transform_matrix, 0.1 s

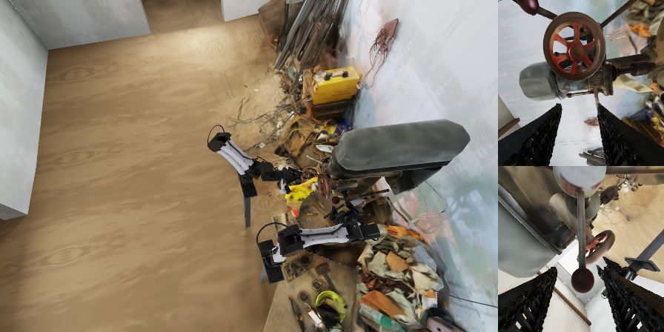R 353 -127 525, 26 89 -37, -68 -10 -72, 68. L 251 99 451, 97 -25 1, 6 18 -98, 51. Camera -166 -408 1599, 13 48 -87, 96 -27 0
right matrix: 0.683 -0.682 0.261 0.353 -0.441 -0.100 0.892 -0.127 -0.582 -0.724 -0.369 0.525; gripper: 0.068
left matrix: -0.245 0.062 0.968 0.251 -0.951 0.180 -0.252 0.099 -0.190 -0.982 0.015 0.451; gripper: 0.051

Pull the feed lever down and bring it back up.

right matrix: 0.719 -0.667 0.197 0.340 -0.389 -0.151 0.909 -0.103 -0.576 -0.730 -0.368 0.531; gripper: 0.067
left matrix: -0.245 0.062 0.968 0.251 -0.951 0.180 -0.252 0.099 -0.190 -0.982 0.014 0.451; gripper: 0.052
